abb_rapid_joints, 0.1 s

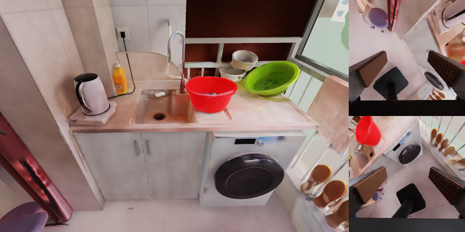R joints 98 -39 -144 -54 -144 -81, 246 -505 617, 55 1 -84, -51 -79 -35, 75. L joints -38 -35 -128 84 -100 97, 349 524 531, 42 7 -91, 79 -52 32, 75. Torso joints 149. Base. Camera 15 -1 868, 81 1 -58, 0 -100 -1
T_ROB_R: MoveAbsJ [98.2,-38.5,-144.4,-53.7,-143.6,-81.5], vmax, fine, tool0;
T_ROB_R: g_MoveTo 75.4;
T_ROB_L: MoveAbsJ [-37.9,-35.3,-128.4,83.7,-100.3,96.8], vmax, fine, tool0;
T_ROB_L: g_MoveTo 74.8;
Set_torso [149.0];
Set_base [0.0,0.0,0.0];

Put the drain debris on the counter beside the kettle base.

T_ROB_L: MoveAbsJ [-27.0,-33.7,-128.4,84.6,-91.4,92.6], vmax, fine, tool0;
